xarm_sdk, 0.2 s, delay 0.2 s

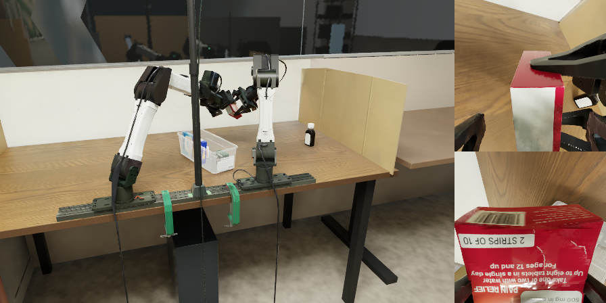R 416 -260 202, 38 66 -64, -76 -18 -63, 65. L 399 -228 214, 57 -68 -46, -35 -70 62, 74. Camera -1024 196 577, 89 -26 -36, -29 -96 0
right.set_servo_cartesian([415.9, -259.5, 202.4, -135.6, 25.7, -53.9])
right.set_gripper_position(583)
left.set_servo_cartesian([398.7, -227.9, 214.0, 126.4, -39.8, 14.6])
left.set_gripper_position(670)

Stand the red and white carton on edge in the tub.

right.set_servo_cartesian([416.1, -259.6, 202.4, -135.6, 25.8, -54.0])
right.set_gripper_position(486)
left.set_servo_cartesian([408.0, -237.5, 209.3, 125.1, -39.4, 14.9])
left.set_gripper_position(596)
